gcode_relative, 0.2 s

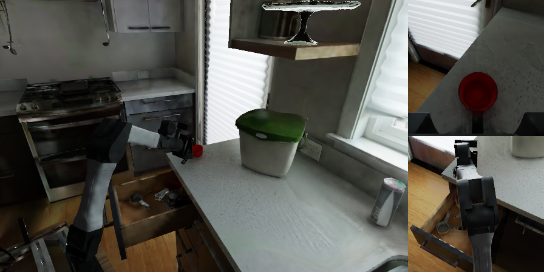R 543 187 22, 86 10 -49, 13 -99 3, 37. Camera -56 -581 603, 61 66 -44, 74 -67 1

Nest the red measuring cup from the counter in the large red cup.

G91 G1 X0.0 Y-0.3 Z0.1 A0.0 B-0.1 C0.0 S19.3
